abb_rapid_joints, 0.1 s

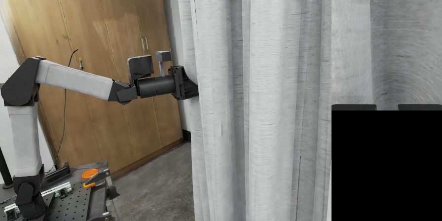R joints 5 104 75 26 4 -1, 567 36 282, 100 2 -4, 2 -100 1, 0. Camera 337 -624 469, 15 94 -31, 96 -21 -16
MoveAbsJ [4.7,103.8,75.4,26.2,3.5,-0.6], vmax, fine, tool0;
g_MoveTo 0.0;

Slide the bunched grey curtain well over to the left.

MoveAbsJ [12.0,100.3,71.6,26.5,4.9,0.0], vmax, fine, tool0;
